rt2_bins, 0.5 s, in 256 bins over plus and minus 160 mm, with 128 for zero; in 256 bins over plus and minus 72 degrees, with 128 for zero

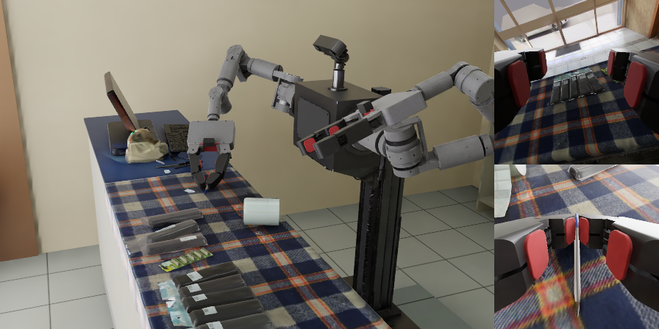R 445 -131 24, 33 75 -57, 90 -43 -4, 13. L 340 495 349, 93 -2 -36, -14 -94 -31, 106. Camera 943 1679 786, -32 -88 -34, -94 34 0

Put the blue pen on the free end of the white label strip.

0 125 123 125 127 128 126 194 128 128 128 128 128 128 0
